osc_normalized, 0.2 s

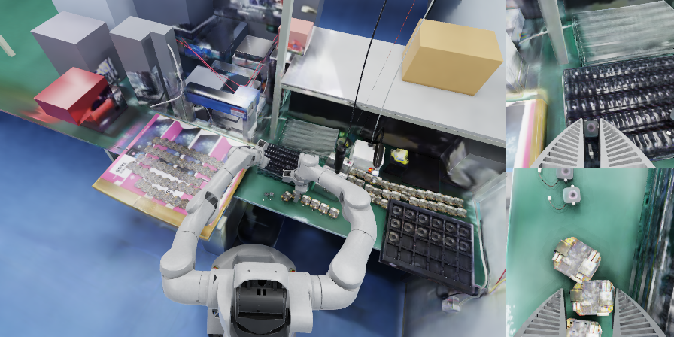R 586 -214 22, 5 -1 -100, 98 -21 5, 66. L 761 -40 111, 56 -32 -77, -50 -86 -1, 19. Camera -145 30 1332, 57 0 -82, 3 -100 2

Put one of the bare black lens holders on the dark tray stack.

[0.002, -0.001, 0.002, 0.000, 0.000, 0.000, -0.14, -0.001, -0.003, 0.001, 0.000, 0.000, 0.000, 0.90]
